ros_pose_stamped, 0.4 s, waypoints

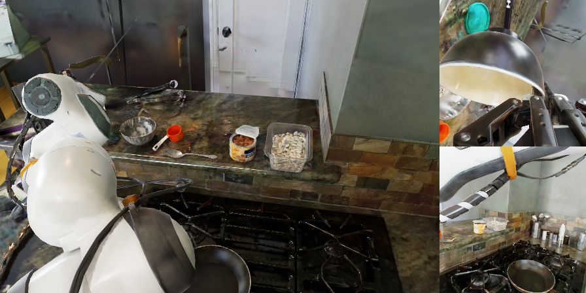R 706 527 419, 82 33 -47, 31 42 85, 6. Camera -46 -3 882, 78 14 -61, 18 -98 0
pose: {position: {x: 0.7063, y: 0.5271, z: 0.4189}, orientation: {x: 0.375, y: 0.770, z: 0.384, w: 0.345}}
gripper: {position: 0.0061}

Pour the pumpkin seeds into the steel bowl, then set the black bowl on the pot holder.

pose: {position: {x: 0.6662, y: 0.5593, z: 0.3373}, orientation: {x: 0.181, y: 0.864, z: 0.233, w: 0.409}}
gripper: {position: 0.0003}
